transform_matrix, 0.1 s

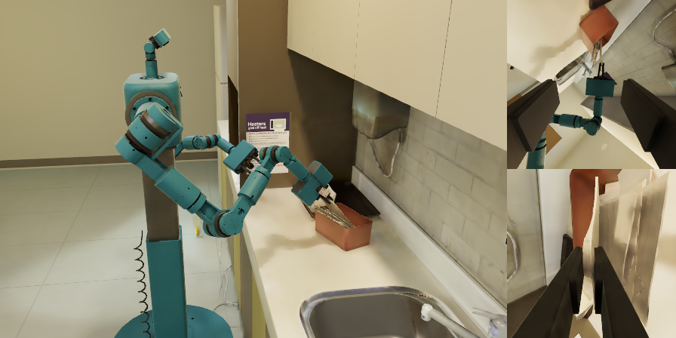R 628 -226 178, 65 26 -72, -66 -28 -70, 8. L 408 114 191, 53 -82 -22, 71 28 64, 54. Camera 125 -1769 884, 13 93 -34, 99 -14 0
right matrix: 0.378 -0.660 0.649 0.628 -0.926 -0.275 0.259 -0.226 0.008 -0.699 -0.715 0.178; gripper: 0.008
left matrix: 0.465 0.711 0.528 0.408 0.496 0.284 -0.820 0.114 -0.733 0.644 -0.221 0.191; gripper: 0.054

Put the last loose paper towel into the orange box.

right matrix: 0.375 -0.662 0.649 0.626 -0.927 -0.272 0.258 -0.226 0.006 -0.698 -0.716 0.177; gripper: 0.000
left matrix: 0.465 0.711 0.528 0.408 0.497 0.284 -0.820 0.114 -0.733 0.643 -0.221 0.191
